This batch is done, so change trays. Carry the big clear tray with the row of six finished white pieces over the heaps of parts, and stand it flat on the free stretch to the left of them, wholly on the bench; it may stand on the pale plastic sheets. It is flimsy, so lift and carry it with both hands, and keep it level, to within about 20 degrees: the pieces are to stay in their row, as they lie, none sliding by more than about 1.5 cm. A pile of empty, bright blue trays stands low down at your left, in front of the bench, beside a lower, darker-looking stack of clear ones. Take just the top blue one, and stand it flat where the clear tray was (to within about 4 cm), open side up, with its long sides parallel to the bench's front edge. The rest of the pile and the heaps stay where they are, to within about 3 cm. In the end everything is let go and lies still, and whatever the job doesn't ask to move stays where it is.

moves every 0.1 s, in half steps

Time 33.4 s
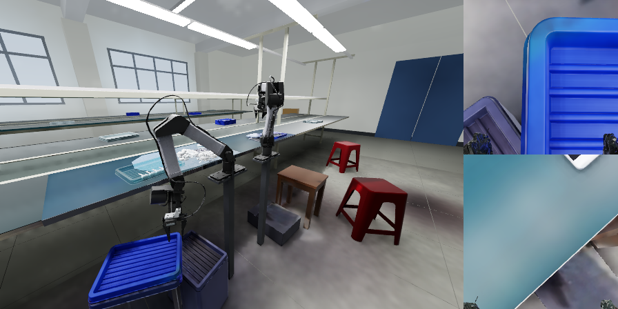C518 R554532579497586551600500505050 L440635380514577438404496473049

L516494491490498488500
L514494491490498488500
L516494491490498488500
L514494492492498488500
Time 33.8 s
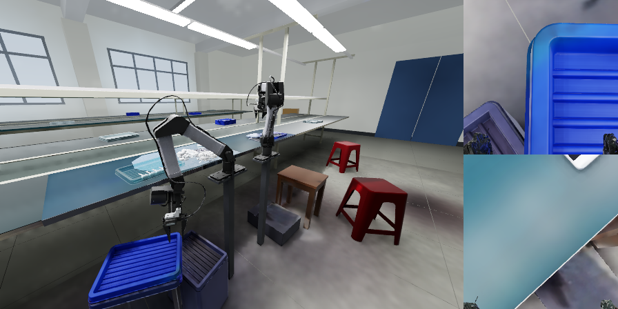C518 R554532579497586551600500505050 L441635379516576437404498473049

L511496494494498491500
L507496495497498493500
L504498499
hold
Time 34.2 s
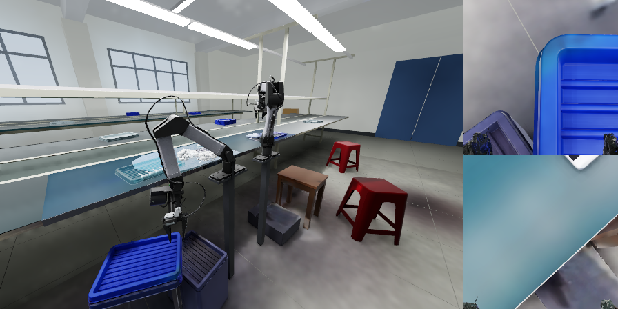C518 R554532579497586551600500505050 L442634378520574435404501472049

hold
hold
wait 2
L493516507504502503500
L487532512506502503500
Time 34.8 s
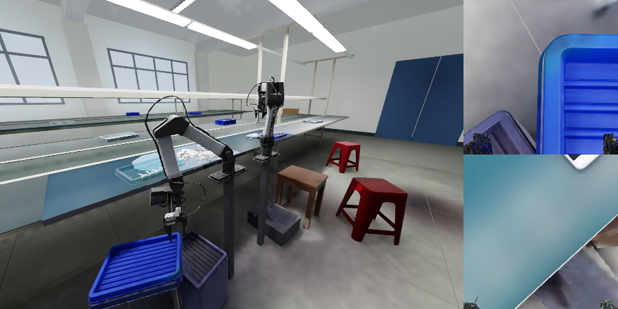C518 R554532579497586551600500505050 L442635378520574435404502472049

L487552516507504504500
L484560517509504506500
L485556515509502508500
L480542508506502511500
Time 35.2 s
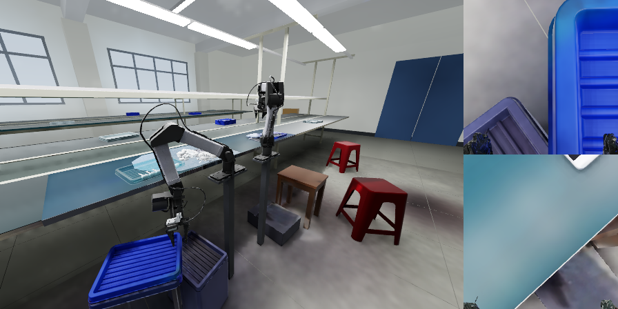C518 R554532579497586551600500505050 L443643381522575438404506473049

L477534504504500511500
L479530502502500511500
L482530500502500511500
L487528504502500509500
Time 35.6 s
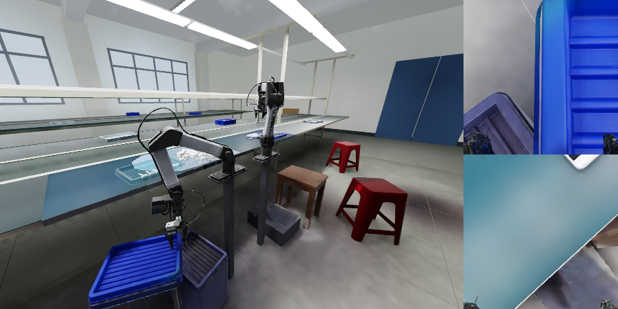C518 R554532579497586551600500505050 L442648381521575438404504473049

L489520502502502509500
L487518502502502509500
L485520501502502509500
L487524502502502509500
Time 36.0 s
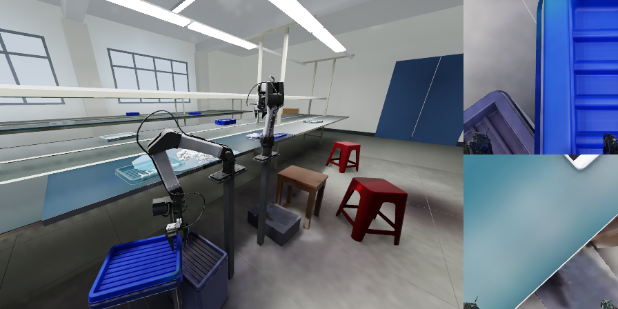C518 R554532579497586551600500505050 L442650381521575438404504473049

L487522502504502509500
L487514502504502509500
L485508501502502509500
L486506499503502507500
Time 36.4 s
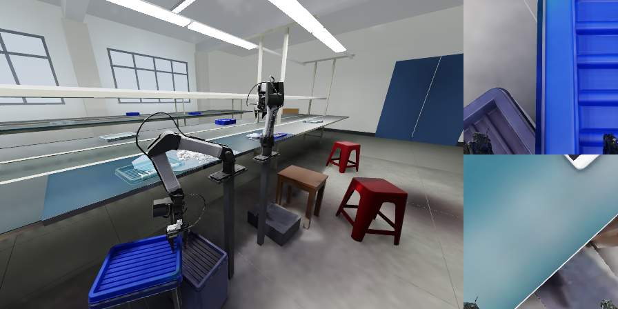C518 R554532579497586551600500505050 L442651382520576438404504473049

L488506500503502507500
L489506502503502507500
L491506502503502505500
L496506501
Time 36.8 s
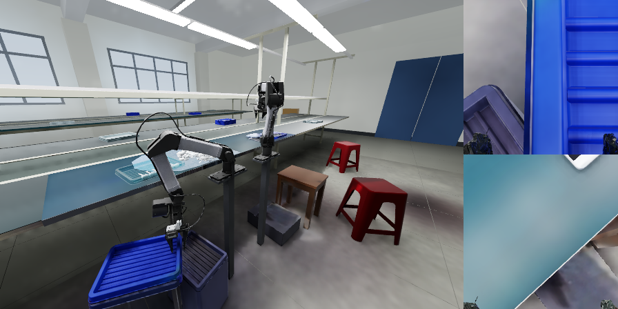C518 R554532579497586551600500505050 L440652381519576438404502473049

L500504502
hold
hold
hold
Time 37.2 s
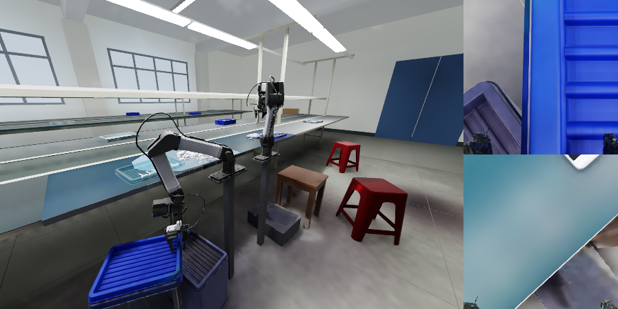C518 R554532579497586551600500505050 L440652382518577439404501473049

hold
L502500500500500500460
L502500500500500500460
L502498500500500500469
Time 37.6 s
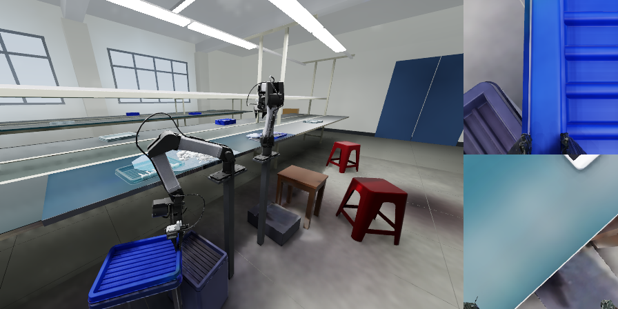C518 R554532579497586551600500505050 L440652382518577439404501474014

L502500500500500500486
L500500500500500500486
L500500500500500500486
L489480494497500504490
L480460490496500507490
L487456493497500504490
L491452494498500502490
